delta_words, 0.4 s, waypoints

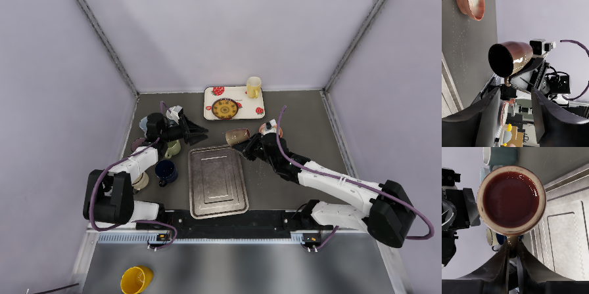R 39 659 366, -60 40 70, 47 88 -9, 9. L -89 632 415, 91 15 39, 16 -99 2, 39. Camera 852, -3 88 48, 100 4 0

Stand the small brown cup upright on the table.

R left 4 up 47 away 1 tipaway 4 ccw 1 tipleft 18 close 9 L right 17 up 8 away 2 tipaway 1 cw 1 tipright 6 open 1
